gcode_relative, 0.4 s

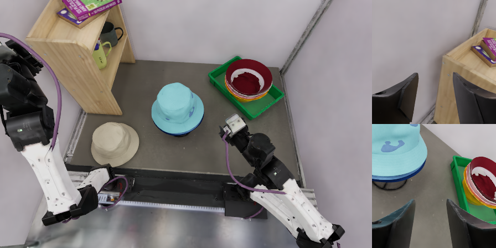R 209 -180 276, 84 52 -16, 54 -76 35, 45. L 216 451 570, 73 66 19, 66 -75 9, 50. Camera -164 -47 958, 47 3 -88, 7 -100 0

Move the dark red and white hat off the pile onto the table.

T1 G91 G1 X31.9 Y-37.1 Z11.0 A18.7 B16.2 C-14.2 S44.3
T2 G91 G1 X0.0 Y0.0 Z0.0 A0.0 B0.0 C0.0 S50.3
